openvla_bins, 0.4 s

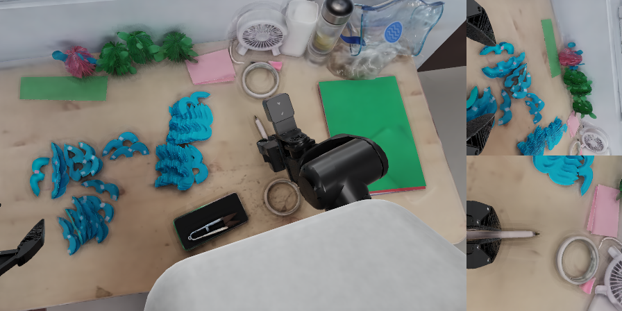R 83 -37 940, -19 -21 96, 92 -38 10, 9. L -421 109 778, 26 -60 76, 95 32 -8, 92. Camera 920, 0 -25 -97

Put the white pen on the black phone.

112 133 81 131 114 93 0 128 128 128 128 128 128 255
